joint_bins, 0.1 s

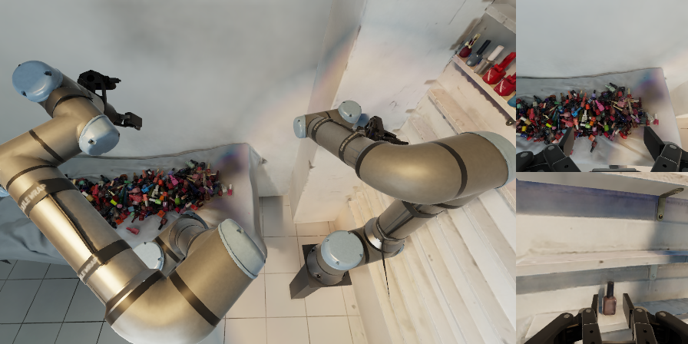R joints -79 -93 -115 -142 26 169, 337 -624 493, -24 -97 -8, -97 24 3, 34. L joints -45 -52 -111 -85 71 43, 370 366 628, 49 2 -87, -2 -100 -3, 87. Camera -188 -29 1145, 57 -4 -82, -6 -100 0

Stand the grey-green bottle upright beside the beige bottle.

141 131 127 136 138 114 99 128 128 128 128 128 128 255
